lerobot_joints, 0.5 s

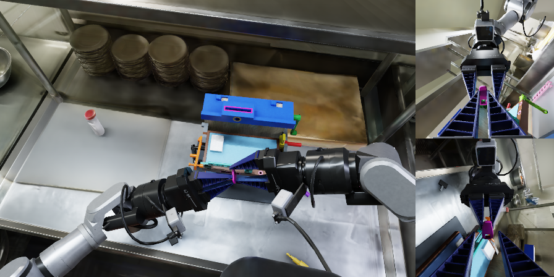R joints -71 -65 46 -107 55 -50 -25, 367 39 246, -6 88 -47, 31 47 83, 39. L joints -14 52 -26 -108 -4 -48 97, 349 52 247, 21 -89 41, -31 -46 -83, 14. Camera 95 54 851, 50 10 -86, 19 -98 0
{"right_j1.pos": -71.3, "right_j2.pos": -64.5, "right_j3.pos": 46.3, "right_j4.pos": -107.2, "right_j5.pos": 55.2, "right_j6.pos": -50.2, "right_j7.pos": -24.9, "right_grip.pos": 38, "left_j1.pos": -13.8, "left_j2.pos": 52.3, "left_j3.pos": -25.7, "left_j4.pos": -108.0, "left_j5.pos": -3.6, "left_j6.pos": -47.8, "left_j7.pos": 97.1, "left_grip.pos": 13}

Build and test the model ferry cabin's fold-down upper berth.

{"right_j1.pos": -71.6, "right_j2.pos": -64.0, "right_j3.pos": 46.8, "right_j4.pos": -107.3, "right_j5.pos": 55.8, "right_j6.pos": -49.7, "right_j7.pos": -24.5, "right_grip.pos": 34, "left_j1.pos": -13.8, "left_j2.pos": 52.3, "left_j3.pos": -25.7, "left_j4.pos": -108.0, "left_j5.pos": -3.6, "left_j6.pos": -47.8, "left_j7.pos": 97.1, "left_grip.pos": 0}
